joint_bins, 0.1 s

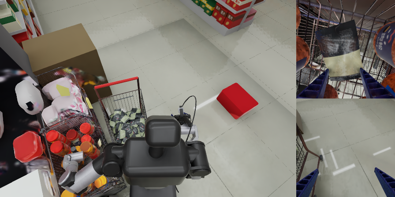R joints 2 -9 0 -120 -13 57 -94, 434 -231 211, 79 10 -60, 13 -99 1, 103. L joints 31 56 1 -82 55 57 -28, 4 576 54, -20 16 -97, 72 69 -4, 59. Camera -167 39 1485, 51 -1 -86, -1 -100 0

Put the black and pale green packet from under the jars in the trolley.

128 128 128 128 128 128 128 255 142 135 139 113 134 133 124 83
